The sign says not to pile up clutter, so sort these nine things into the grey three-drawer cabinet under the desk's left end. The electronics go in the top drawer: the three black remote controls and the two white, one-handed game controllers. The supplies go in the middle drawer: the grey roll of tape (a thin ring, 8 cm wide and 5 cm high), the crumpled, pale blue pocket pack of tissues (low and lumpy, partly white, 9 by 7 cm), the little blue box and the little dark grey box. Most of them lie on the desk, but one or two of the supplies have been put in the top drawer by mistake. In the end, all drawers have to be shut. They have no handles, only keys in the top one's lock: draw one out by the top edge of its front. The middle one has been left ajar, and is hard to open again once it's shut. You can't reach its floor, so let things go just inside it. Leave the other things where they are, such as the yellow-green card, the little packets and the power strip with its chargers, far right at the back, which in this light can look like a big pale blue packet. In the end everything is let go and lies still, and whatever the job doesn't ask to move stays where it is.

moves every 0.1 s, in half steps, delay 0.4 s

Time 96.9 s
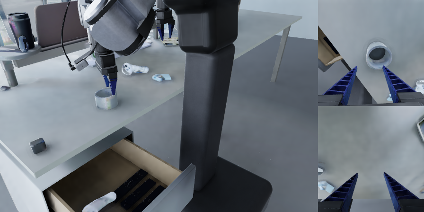C530 R513597599500600500560500580071e571511597 L458605457499600500455499589072e478531395

L507496571503508495500e450504552
L508498568502506493500e447496552
L508498568502508493500
L509500567504506492500
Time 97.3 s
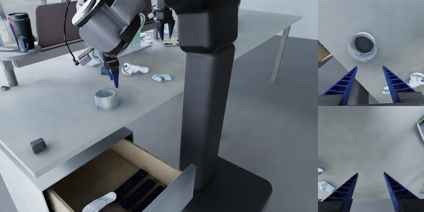C530 R513597599500600500560500580071e571511597 L459604471505600503459499591072e468535405

L512500567504506492500
L513500571502508493500e463496562
L513498569502508493500e462486558
L508498565502506493500
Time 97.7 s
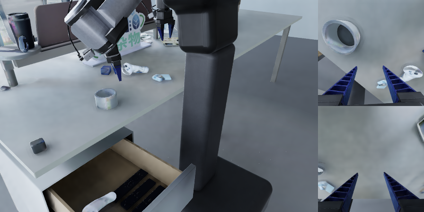C530 R513597599500600500560500580071e571511597 L461604486511599505464499593072e459537418

L513500569504506492500
L513500566502506493500
L515500564502506493500e481492563
L516500569501508492500e481486566
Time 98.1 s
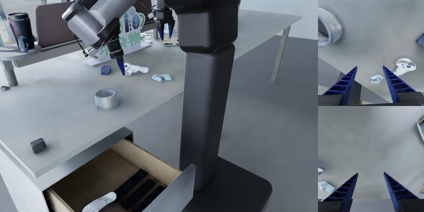C530 R513597599500600500560500580071e571511597 L464604498516599506468500595072e454538429

L511500565502506493500
L513500566502506493500
L513500566501506492500
L514500563502506493500
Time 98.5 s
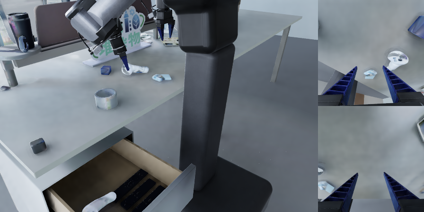C530 R513597599500600500560500580071e571511597 L467604513523597506473500596072e452538443

L507500538e496486537
L506500531500502497500e493484531
L503500530500504497500
L508500532
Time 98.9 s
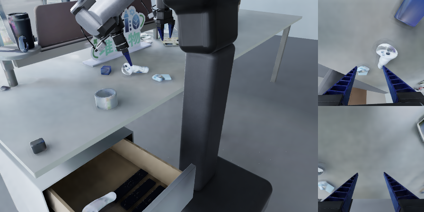C530 R513597599500600500560500580071e571511597 L470604526528596507477500597072e451537455

L505500526500502497500
L504500522
L504500518500502497500
L504500515
